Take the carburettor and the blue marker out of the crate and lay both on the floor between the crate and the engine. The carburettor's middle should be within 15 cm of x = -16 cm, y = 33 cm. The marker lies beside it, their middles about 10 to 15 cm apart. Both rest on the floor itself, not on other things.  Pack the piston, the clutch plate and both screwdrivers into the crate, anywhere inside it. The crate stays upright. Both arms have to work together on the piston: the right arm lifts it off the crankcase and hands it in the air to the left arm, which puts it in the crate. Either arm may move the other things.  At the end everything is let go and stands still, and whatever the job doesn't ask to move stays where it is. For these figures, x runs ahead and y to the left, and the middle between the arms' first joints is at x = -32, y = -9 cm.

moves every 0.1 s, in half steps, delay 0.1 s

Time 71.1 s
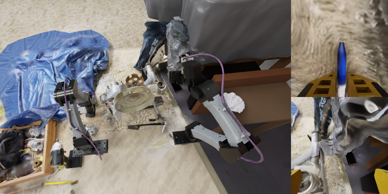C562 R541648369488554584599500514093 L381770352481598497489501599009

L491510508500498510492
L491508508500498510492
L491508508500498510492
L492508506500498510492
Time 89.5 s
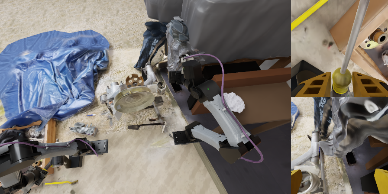C562 R541648369488554584599500514093 L335739250482595525416472547024

L460452517480540488490
L459464516476542489490
L456474513473542489490
L448486509472542492490
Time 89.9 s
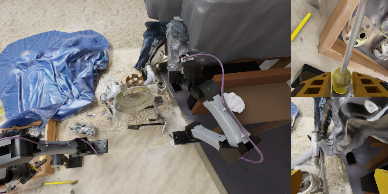C562 R541648369488554584599500514093 L325730252488598518428479567024

L443500506472542492490
L439514504474542490490
L434520502477540491490
L430524500479538494490
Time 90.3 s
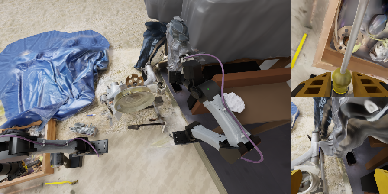C562 R541648369488554584599500514093 L313727253490599507445489582024

L429528499482536497490
L429536499486534499490
L428540500489532499490
L430548500492528499490
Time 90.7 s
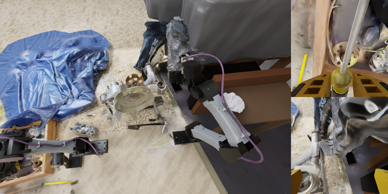C562 R541648369488554584599500514093 L301730252489599500460495592024

L434552502493526498490
L446562503496524495490
L453572505498522494490
L468582505498518491490
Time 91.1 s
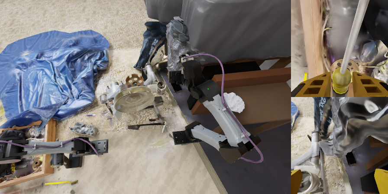C562 R541648369488554584599500514093 L289736251488599499471497596024

L478586508500514490490
L488586510500510487490
L493582511500506487490
L498564510501504489490
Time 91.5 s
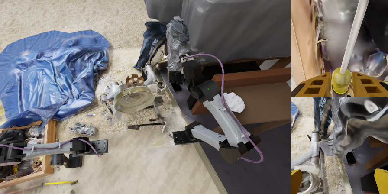C562 R541648369488554584599500514093 L285747251491600500477498597024

L503556510500504490490
L505550509501502492490
L502550509501502492490
L505550509501502492490
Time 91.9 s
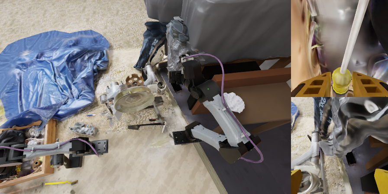C562 R541648369488554584599500514093 L285753251494600500478498597024

L506546511501502492490
L509542511501502492490
L505540509499502493490
L505540509499502493490
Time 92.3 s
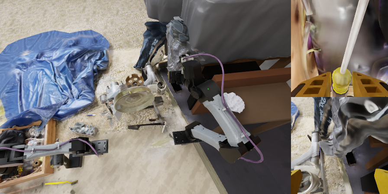C562 R541648369488554584599500514093 L285757251496600501478498597023

L508542509501502492490
L509538511501502492490
L509534511499502493490
L510528510499502493490
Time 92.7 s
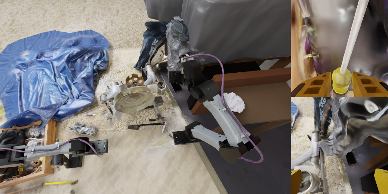C562 R541648369488554584599500514093 L284759251497600501478498597023

L510528510501502494490
L510528510501502494490
L509528511501502494490
L510528510501502494490
L510528510501502494514
L510526510501500494512
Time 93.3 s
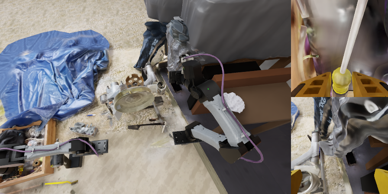C562 R541648369488554584599500514093 L284759251497600500478499598024

L510522510502500496510
hold
L492484496
L492484496
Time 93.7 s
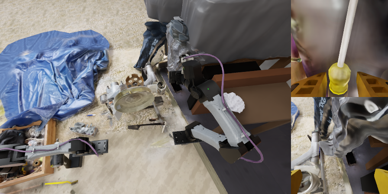C562 R541648369488554584599500514093 L287764253501600501479499598035

L492484496
L492484496
L492484496
L492484496
L492484496
L492484496
L492484496
L492486496
L492486496
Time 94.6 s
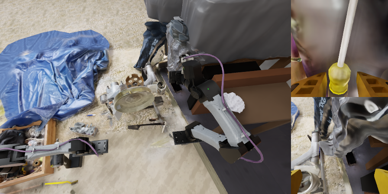C562 R541648369488554584599500514093 L287764253501600501479499598035

L493486498
L493486498
L493486498
L493490498
L496496498
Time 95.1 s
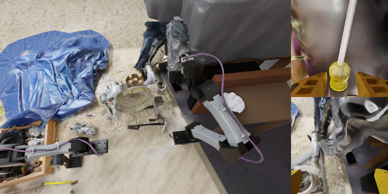C562 R541648369488554584599500514093 L286763253500600501479499598035

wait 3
L500478500
L500456500
L504428499
L510410500
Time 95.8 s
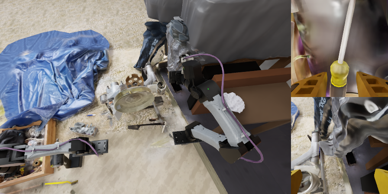C562 R541648369488554584599500514093 L285760252498600500479499598035

L526410497501500494500
L541418493501500492500
L561432486501502486500
L571440476501502486500
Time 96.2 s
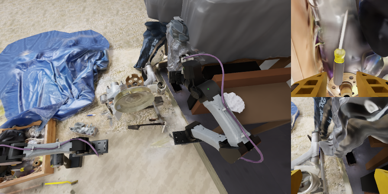C562 R541648369488554584599500514093 L284743252494600499479499598035

L577450465500504487500
L582456458498506488500
L583462456497508490500
L581466454496508493500
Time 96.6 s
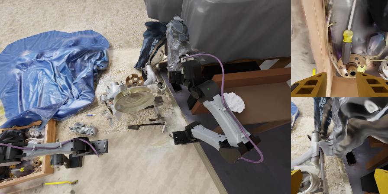C562 R541648369488554584599500514093 L293734248497600500479500598035

L580470450495508494500
L577472445493508495500
L571474442492508496500
L570478440492508496500
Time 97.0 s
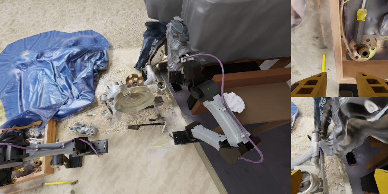C562 R541648369488554584599500514093 L306727242500600499479501598035

L573484440491508495504
L576486441491506495500
L577490442492506494500
L576492441492506494500
